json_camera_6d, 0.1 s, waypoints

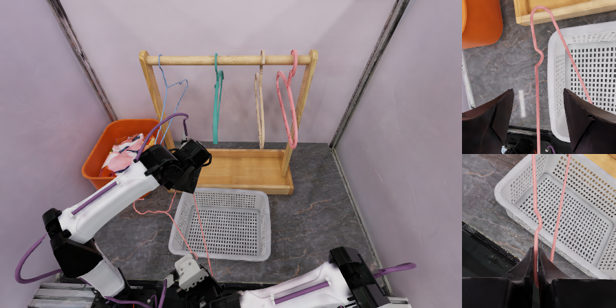R -84 318 592, -38 -36 85, 84 -53 15, 4. L -174 96 716, -17 6 98, 94 30 15, 58. Camera 849, -2 -68 -73
{"right": {"position": [-0.084, 0.318, 0.592], "rotation": [-0.395, -0.767, -0.505, 0.837, -0.528, 0.146], "gripper": 0.004}, "left": {"position": [-0.174, 0.096, 0.716], "rotation": [0.284, -0.952, 0.109, 0.943, 0.298, 0.146], "gripper": 0.058}}

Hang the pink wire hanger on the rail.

{"right": {"position": [-0.084, 0.318, 0.592], "rotation": [-0.401, -0.762, -0.509, 0.837, -0.531, 0.135], "gripper": 0.000}, "left": {"position": [-0.175, 0.091, 0.710], "rotation": [0.273, -0.955, 0.113, 0.941, 0.290, 0.176], "gripper": 0.059}}
